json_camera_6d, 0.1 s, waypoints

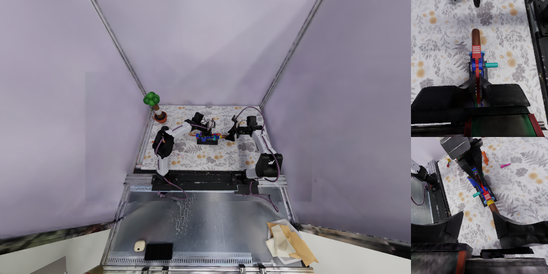R 169 -18 912, -87 -1 50, 40 -60 69, 80. L 47 -23 996, 84 31 45, -5 86 -50, 7. Camera 972, 0 -50 -87
{"right": {"position": [0.169, -0.018, 0.912], "rotation": [-0.290, -0.798, -0.529, 0.405, -0.603, 0.688], "gripper": 0.080}, "left": {"position": [0.047, -0.023, 0.996], "rotation": [0.542, -0.398, -0.740, -0.048, 0.865, -0.500], "gripper": 0.007}}

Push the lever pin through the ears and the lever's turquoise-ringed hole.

{"right": {"position": [0.123, -0.028, 0.923], "rotation": [-0.234, -0.540, -0.808, 0.151, -0.841, 0.519], "gripper": 0.080}, "left": {"position": [0.047, -0.023, 0.996], "rotation": [0.542, -0.396, -0.741, -0.053, 0.864, -0.501], "gripper": 0.000}}
